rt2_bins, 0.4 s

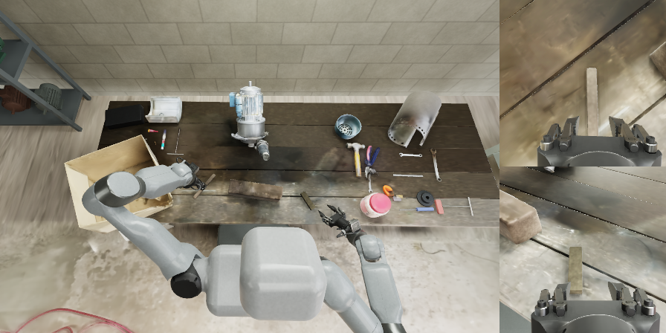R 278 -343 86, 61 34 -71, 50 -87 1, 56. L 412 284 59, 18 -14 -97, -62 -78 0, 45. Camera 66 13 1278, 34 2 -94, 1 -100 -1

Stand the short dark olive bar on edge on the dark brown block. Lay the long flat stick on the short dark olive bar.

0 129 138 115 127 131 128 101 127 128 128 128 129 128 129
